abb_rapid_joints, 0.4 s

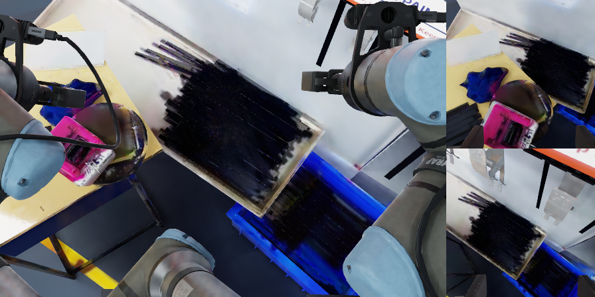R joints -43 -55 -109 -85 71 44, 380 -142 1277, 48 0 -88, 0 -100 -1, 88. L joints -39 -59 -112 -88 69 59, 375 326 1228, 41 -9 -91, -17 -98 2, 88. Camera 44 39 1903, 33 1 -94, 2 -100 0
T_ROB_R: MoveAbsJ [-42.9,-55.4,-109.3,-85.1,71.2,43.7], vmax, fine, tool0;
T_ROB_R: g_MoveTo 87.6;
T_ROB_L: MoveAbsJ [-38.8,-58.6,-112.3,-87.6,69.4,58.5], vmax, fine, tool0;
T_ROB_L: g_MoveTo 87.6;

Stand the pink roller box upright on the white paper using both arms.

T_ROB_L: MoveAbsJ [-28.8,-64.0,-116.7,-91.1,66.2,82.4], vmax, fine, tool0;
